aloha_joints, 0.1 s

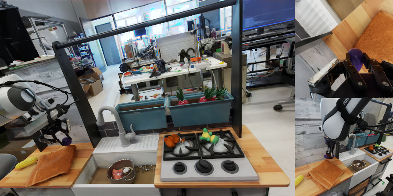R joints 26 63 -7 -81 -10 151 -22, 694 230 94, 18 -12 -97, -78 59 -22, 36. Camera 236 -333 443, 90 25 -37, 18 -96 -21
[0.450, 1.103, -0.124, -1.415, -0.175, 2.639, -0.376, 0.41]

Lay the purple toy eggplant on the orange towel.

[0.444, 1.005, -0.079, -1.564, -0.155, 2.642, -0.389, 0.00]
